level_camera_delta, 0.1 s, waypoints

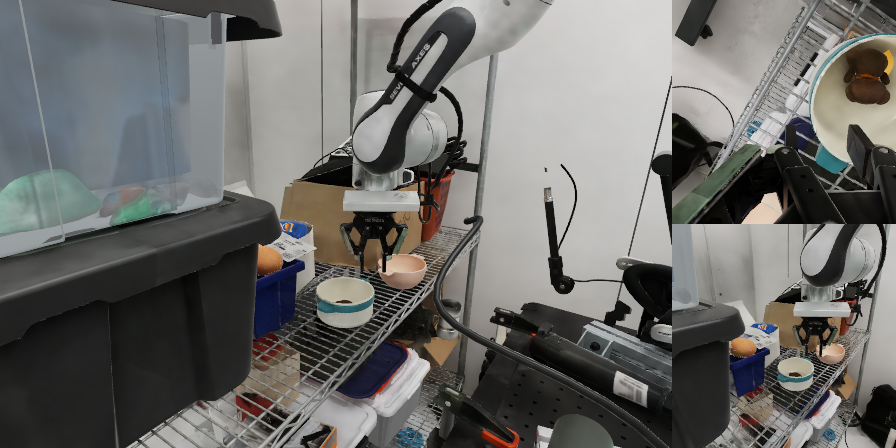R 77 340 777, 1 100 0, -100 1 5, 41. Camera 453, 0 30 95, 100 0 0

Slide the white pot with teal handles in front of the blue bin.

R500538493500500500500
